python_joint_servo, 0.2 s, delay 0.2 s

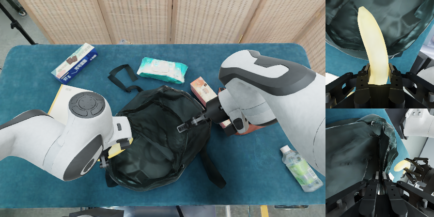R joints 5 3 -1 -143 54 113 65, 371 -57 169, -29 72 -63, -47 46 75, 6. L joints -17 -24 4 -170 10 136 2, 269 200 131, -14 14 -98, -92 -37 8, 34. Camera 165 -9 841, 37 4 -93, 9 -100 0
right.servo_j([0.090, 0.061, -0.009, -2.495, 0.949, 1.974, 1.134])
right.gripper.move(0.006)
left.servo_j([-0.297, -0.416, 0.068, -2.966, 0.179, 2.369, 0.032])
left.gripper.move(0.034)

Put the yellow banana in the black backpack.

right.gripper.move(0.000)
left.servo_j([-0.424, -0.335, 0.023, -2.913, 0.199, 2.403, 0.241])
